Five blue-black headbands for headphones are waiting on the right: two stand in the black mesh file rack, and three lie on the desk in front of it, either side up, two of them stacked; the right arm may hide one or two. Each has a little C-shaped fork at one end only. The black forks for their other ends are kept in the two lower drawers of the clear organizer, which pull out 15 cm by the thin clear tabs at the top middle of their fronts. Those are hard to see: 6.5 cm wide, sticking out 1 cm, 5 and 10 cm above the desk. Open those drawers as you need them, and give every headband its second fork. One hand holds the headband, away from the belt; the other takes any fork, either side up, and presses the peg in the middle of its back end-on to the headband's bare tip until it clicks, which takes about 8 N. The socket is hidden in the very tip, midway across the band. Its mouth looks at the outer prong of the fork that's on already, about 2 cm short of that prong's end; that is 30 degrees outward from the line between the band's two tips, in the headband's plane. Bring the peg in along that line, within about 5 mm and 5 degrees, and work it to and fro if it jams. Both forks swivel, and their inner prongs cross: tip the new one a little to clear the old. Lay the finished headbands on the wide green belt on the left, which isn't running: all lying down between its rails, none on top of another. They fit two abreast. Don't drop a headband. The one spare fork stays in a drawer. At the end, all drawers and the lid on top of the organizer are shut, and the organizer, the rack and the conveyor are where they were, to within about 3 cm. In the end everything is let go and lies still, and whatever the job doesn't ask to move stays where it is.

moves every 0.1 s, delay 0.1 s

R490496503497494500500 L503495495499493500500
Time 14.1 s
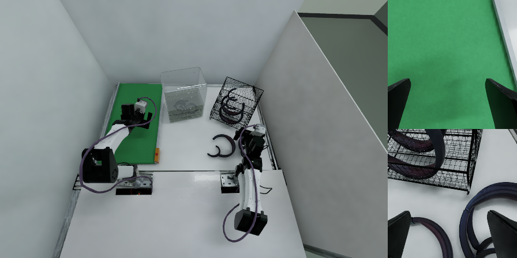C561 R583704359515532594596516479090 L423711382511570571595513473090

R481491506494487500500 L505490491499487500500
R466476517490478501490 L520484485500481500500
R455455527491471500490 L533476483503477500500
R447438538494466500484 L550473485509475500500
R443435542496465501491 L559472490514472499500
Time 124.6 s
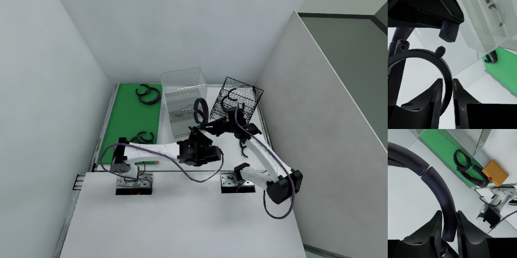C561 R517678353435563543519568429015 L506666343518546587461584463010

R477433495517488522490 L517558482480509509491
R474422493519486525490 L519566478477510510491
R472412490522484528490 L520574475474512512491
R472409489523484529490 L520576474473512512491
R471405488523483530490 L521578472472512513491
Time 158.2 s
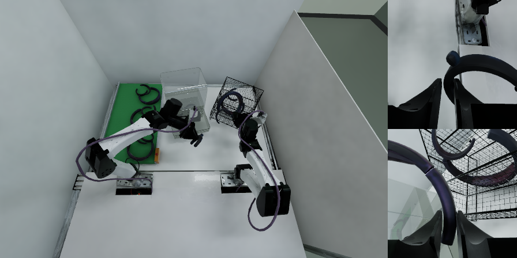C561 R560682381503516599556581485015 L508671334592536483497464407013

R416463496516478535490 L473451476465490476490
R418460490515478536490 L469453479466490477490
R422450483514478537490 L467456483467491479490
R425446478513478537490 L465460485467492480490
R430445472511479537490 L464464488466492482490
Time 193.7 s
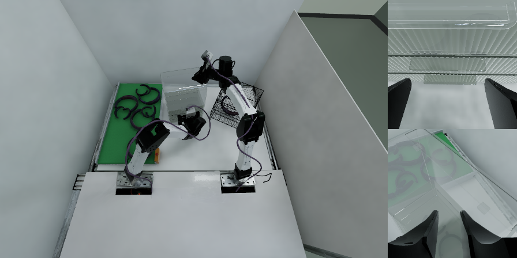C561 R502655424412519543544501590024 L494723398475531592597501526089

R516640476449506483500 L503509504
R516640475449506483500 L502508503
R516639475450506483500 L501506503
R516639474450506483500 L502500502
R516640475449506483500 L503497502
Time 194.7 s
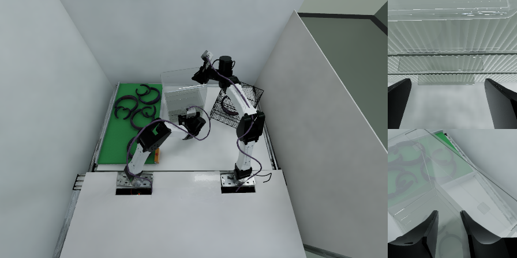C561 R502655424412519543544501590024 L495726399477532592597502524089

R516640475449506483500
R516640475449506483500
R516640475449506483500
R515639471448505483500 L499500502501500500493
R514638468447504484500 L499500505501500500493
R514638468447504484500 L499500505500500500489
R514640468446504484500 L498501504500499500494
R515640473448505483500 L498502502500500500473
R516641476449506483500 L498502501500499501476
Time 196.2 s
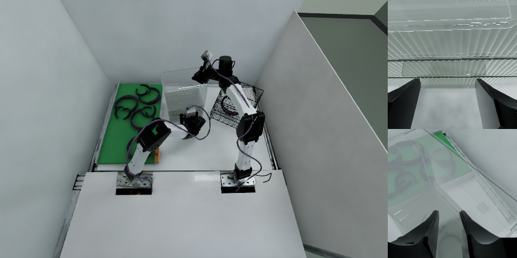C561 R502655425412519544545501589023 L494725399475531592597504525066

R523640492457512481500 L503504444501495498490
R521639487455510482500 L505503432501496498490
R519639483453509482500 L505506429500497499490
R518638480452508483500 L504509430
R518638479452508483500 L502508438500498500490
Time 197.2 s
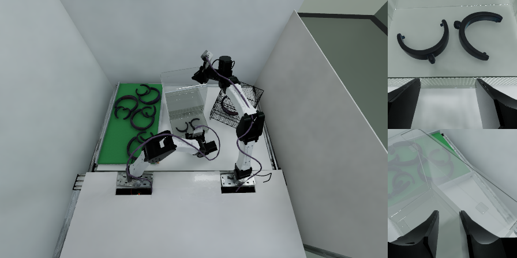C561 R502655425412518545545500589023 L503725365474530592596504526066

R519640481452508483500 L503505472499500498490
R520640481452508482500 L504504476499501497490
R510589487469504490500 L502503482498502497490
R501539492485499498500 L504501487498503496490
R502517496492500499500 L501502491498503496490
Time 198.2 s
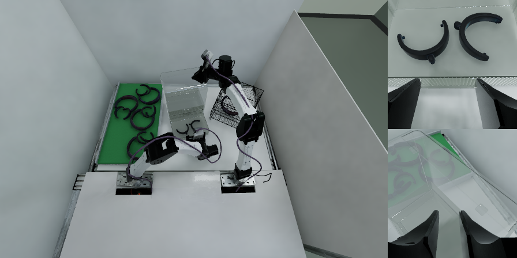C561 R502655425412519544545500589023 L504725363474528592596504526066

R503501500 L500503493498501497490
R503500500 L500503493498501497490
L499503494498501497490
L499503495498501497490
L500503496498500498490
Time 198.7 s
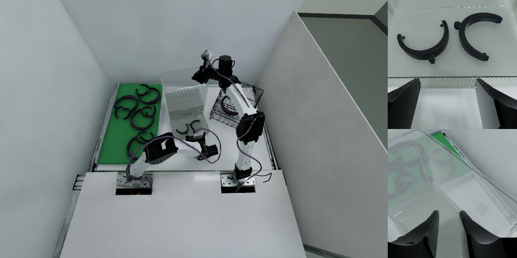C561 R502655424412519544545502589023 L503725362475529592597504525066

L500502497
L501502497
L501502497
R503491499498502500500 L501502497498500498523
R506482499497504499500 L500502497499500498523
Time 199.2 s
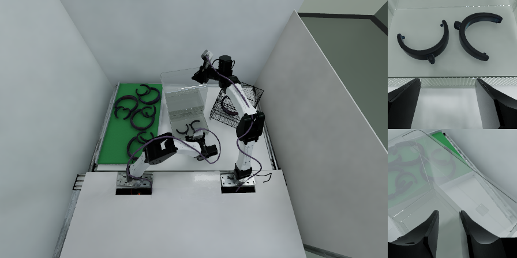C561 R502655424412519544545503589023 L504726362475530592597503525068

R520475503497512499500 L500501497499500499519
R533474509497519498500 L496496499501500504500
R553487510496530498500 L489488498500499509500
R571486508498538498500 L483482496497499512500
R579487498500542498506 L485473505492494510489
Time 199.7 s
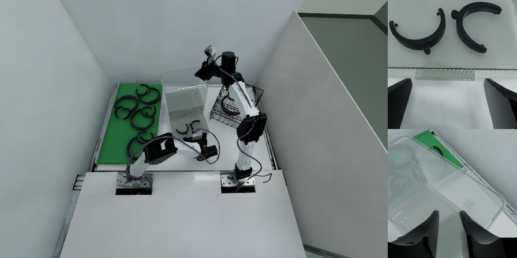C561 R512651427423525559562506578023 L503728360475535590596501526087

R578489491502543498506 L489467515487489507489
R573499489503543497506 L494469529484483502476
R570512490502543497500 L489483538481478502483
R571523489501544497500 L482504536478478505473
R573528487502545497500 L481517528477479506484
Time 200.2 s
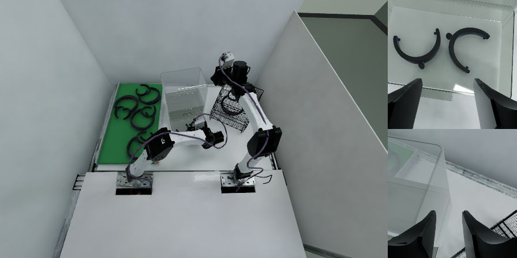C561 R535655420459532586591504542030 L508715372464550579590496544056

R574529483503545496500 L483516518481484504479
R575528480505545496500 L487510513485487502489
R575527476506545495506 L489503509490492502488
R575529473507544494506 L493500509495495502494
R573531470506543494506 L491502505496497504500
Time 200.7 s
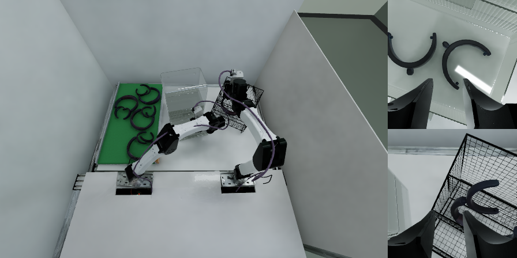C561 R559672410505537593600497495035 L508716380456563564581497558031

R571532467506541493500 L490505503497499506500
R562529469505536493500 L489507503497499507500
R555527471504531493500 L489508503497500507500
R540518478504523494500 L489508504497500507500
R529513484503516495500 L489507504497500506500
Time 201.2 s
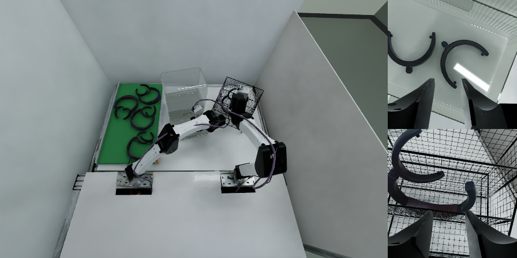C561 R577688399540537583591487461037 L508716379456563563581498559030

R520504489503511497500 L490506504498500506500
R515499493504508498500 L493503503499500504500
R513498494504507499500 L497500501499501503500
R512499494503506499500 L500497500
R512500494503505499500 L501497500
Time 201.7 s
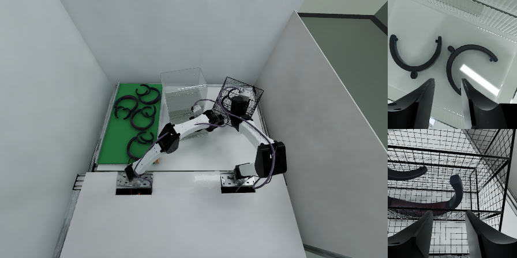C561 R579689398545536582589486457037 L506718380452563561580502560030

R511500494503505498500
R509499495502504498500
R505497497502503499500
R503497499
R501498499
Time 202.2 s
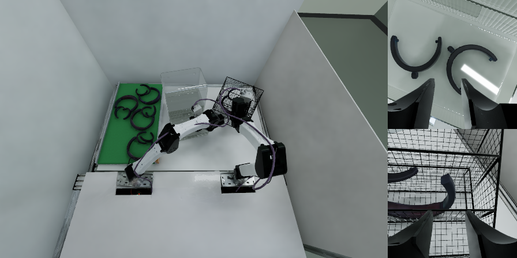C561 R582689397549534580587486453037 L506717380452563561580503559030

R501501500
R500502500
R499503500
R499503500
R499503500
R499502500
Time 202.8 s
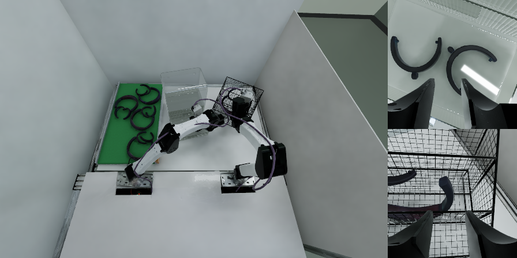C561 R582688397550533580587487452037 L506717381452563562580503559030

R499502500
R499502500
R499502500
R499502500
R499502500
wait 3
R499502500
R503504511501499500500 L505501503501500495500
R506507521503498500500 L510502506501501490500
R512514530503498500500 L511502508501502485500
R514517534503498499500 L512493510502502479500
R513514531503498499500 L510487512503502476500
R511510528504498499500 L508487515504501476500
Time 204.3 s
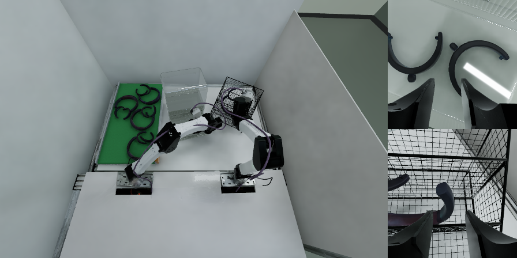C561 R587698403550536579586485452037 L504725380456566561582501558030

R507501522504499500500 L507505513503500483500
R505500516503500500500 L506524510501500490500
R502498512 L507529507500501493500
R501497509 L505528505499501495500
R500496508 L504521504498500495500
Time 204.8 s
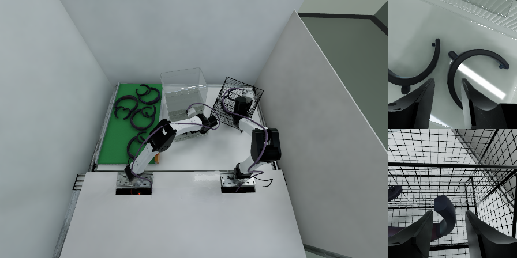C561 R589700407550534580586487451037 L502731382461567563581494558030

R500496507 L504513504498500495500
R500496507 L504506503498500495500
R500496507 L504503502498500496500
R500496506 L505501502498500496500
R500496504 L505501502498500496500
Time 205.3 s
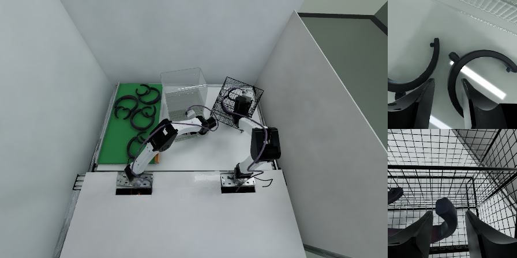C561 R589700408550534580586487451037 L502734383461568562581493558030

R501495502 L504500502498500496500
R501496501 L503500502499500497500
R501497501 L504500502499500497500
R500498500 L504499502499499497500
L503499502499499496500
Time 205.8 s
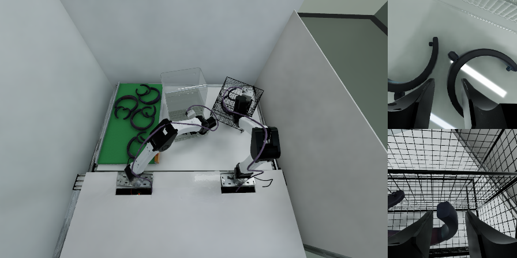C561 R589700409550534580586487451037 L502734383462568562582494557030

R500498500 L503499502500499496500
L503499501500499497500
L503500501500499497500
L503499501500499497500
L503499501500499497500
L503499501500499497500
L503499501500499497500
L503499501500499497500
L503499501500499497500
L503499501500499497500
L503499501500499497500
L503499501500499497500
R500499500501500500462 L503499501500499497470
R500498500501500500462 L503500501500499497470
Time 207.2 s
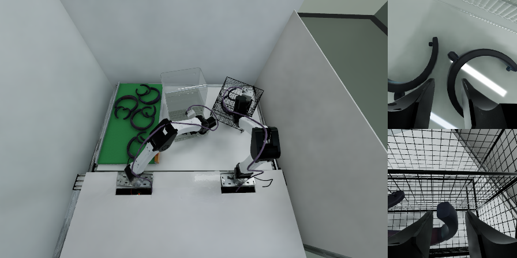C561 R589700409550534580586487451024 L502734383462569561582494557018

R500499500501500500476 L504499502501499497482
R500498501501500500485 L503499501501499497490
R500498501501500500485 L503499501501499498490
R500498501501500500485 L503499501501499498490
R500490498499500500490 L501486497499499498490
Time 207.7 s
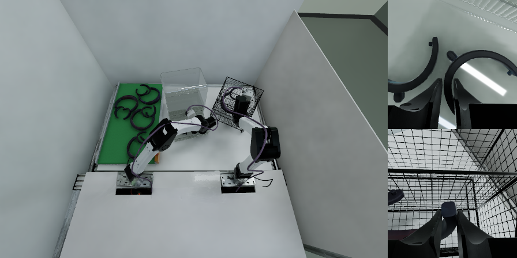C561 R590700409550534580586486452016 L502734383462569561582494557012

R501482495496500500490 L500473493498499499490
R501467495496500500490 L503460489497500497490
R501453497497500500490 L505448486496501496490
R501449497 L511432480496504486490
R502452497496499500490 L518420475496506477490
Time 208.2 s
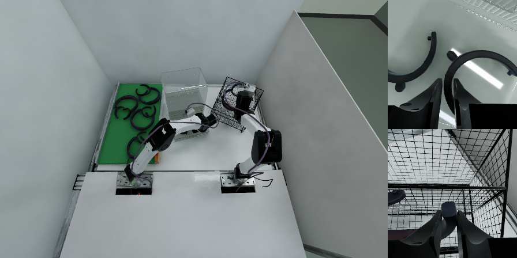C561 R589686410550533580586487451016 L505728381467575557580491559012

R499457497494497500490 L514407467495509468490
R496458499494494501490 L508404461494511465490
R485464498496484504490 L498407459495513463490
R476471495498476507490 L492411462496514463490
R465482489501467510490 L483417466498514463490
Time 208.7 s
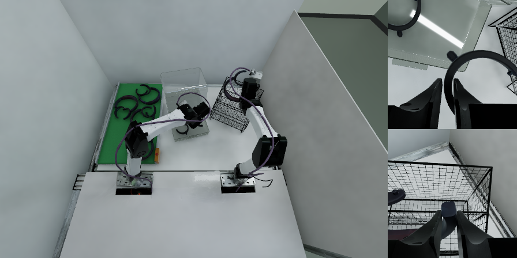C561 R588667411541533585591490459016 L506691369510583554572457554012

R456487487505461512490 L479419469499514462490
R447496483508459513490 L478423470501515461490
R441509479508458514490 L478425471503516460490
R434517478508457514490 L478432476505515460490
R431517477510457514490 L478437481506514461490
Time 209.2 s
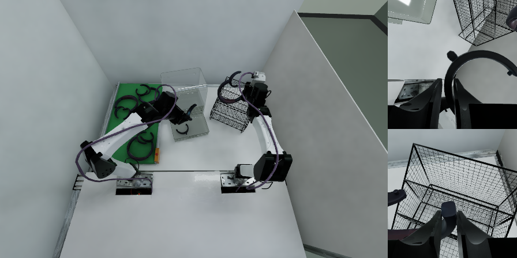C561 R573664403498529596600506500016 L492662360553567552546426548012

R429516473511457515490 L489457488506512468490
R428514468512457516490 L501474492505510475490
R428516465511458517490 L516496493502508487490
R427520462510458517490 L521510495500505495490
R426520457508458516490 L517507497501503498490
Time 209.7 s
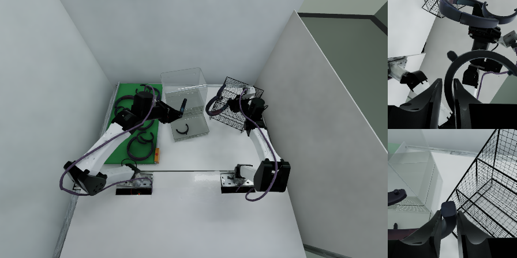C561 R552673392453515587587520544016 L488655358572549550528415544012

R425517451507457516490 L513504499
R425510448506457515490 L507502502
R428508446505457514490 L506500503
R430503448503458512490 L505501502
R432498449503458511490 L505502502
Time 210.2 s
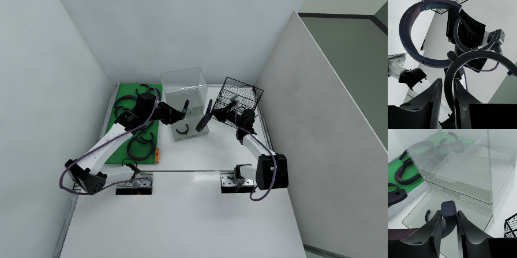C561 R526677376416498555552527581016 L490655357573548548527414544012

R432497458500462510490 L504502501
R432499466497466508490 L503502501
R437494480496476505490
R443485493497485502490
R458480496500492502490
